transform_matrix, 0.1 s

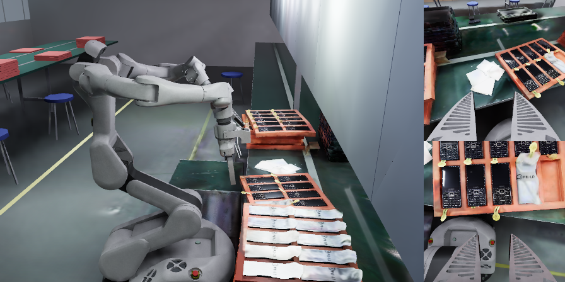R 307 -253 100, 14 0 -99, 2 -100 0, 63. L 354 86 210, 63 -25 -74, -37 -93 -1, 81. Base. Camera 215 -1770 815, 1 94 -34, 100 -1 0
right matrix: 0.990 0.022 0.142 0.307 0.022 -1.000 0.002 -0.253 0.142 0.001 -0.990 0.100; gripper: 0.063
left matrix: 0.686 -0.370 0.626 0.354 -0.278 -0.929 -0.245 0.086 0.673 -0.006 -0.740 0.210; gripper: 0.081
base: 0.000 0.000 0.000

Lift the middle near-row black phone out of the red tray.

right gripper: 0.062
base: 0.010 -0.003 0.004
